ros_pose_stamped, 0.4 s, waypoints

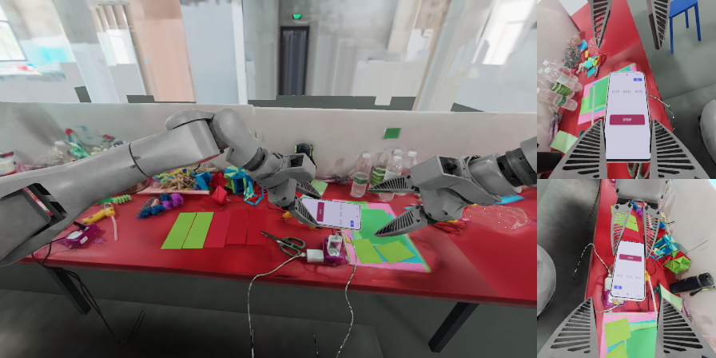R 464 -236 281, 52 45 -73, 84 -11 53, 104. L 522 -99 241, 23 -64 -73, -87 20 -45, 76. Base. Camera 42 26 612, 87 0 -49, 0 -100 -1
right_pose: {position: {x: 0.4645, y: -0.2357, z: 0.2810}, orientation: {x: 0.648, y: 0.666, z: 0.368, w: 0.031}}
right_gripper: {position: 0.1039}
left_pose: {position: {x: 0.5219, y: -0.0991, z: 0.2412}, orientation: {x: 0.523, y: -0.769, z: 0.356, w: 0.093}}
left_gripper: {position: 0.0759}
base: {forward: 0.0000, left: 0.0000, turn_left: 0.000}

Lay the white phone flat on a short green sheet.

right_pose: {position: {x: 0.4804, y: -0.1917, z: 0.2650}, orientation: {x: 0.668, y: 0.640, z: 0.380, w: -0.022}}
right_gripper: {position: 0.1054}
left_pose: {position: {x: 0.5226, y: -0.0992, z: 0.2423}, orientation: {x: 0.525, y: -0.768, z: 0.356, w: 0.093}}
left_gripper: {position: 0.0345}
